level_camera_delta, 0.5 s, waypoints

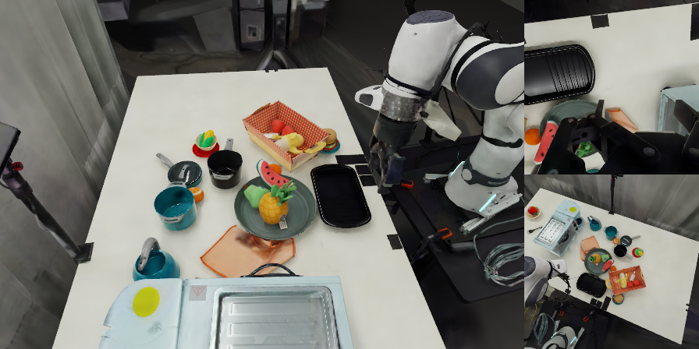R 260 562 490, -5 98 -20, -4 -20 -98, 89. Camera 843, 0 74 67, 100 0 0

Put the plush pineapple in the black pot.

R331579601503511532500
